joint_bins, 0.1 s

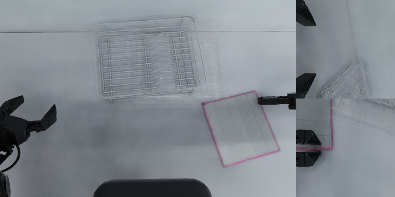R joints 25 -87 -7 -89 -80 48 31, 386 -486 20, 25 39 -89, 23 -91 -34, 15. L joints 30 16 37 -150 14 63 -38, 369 333 120, 77 -23 -59, -28 -96 1, 108. Camera 150 6 854, 29 -4 -96, -2 -100 4

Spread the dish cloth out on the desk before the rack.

128 127 128 127 126 129 125 0 128 128 128 128 128 128 128 255
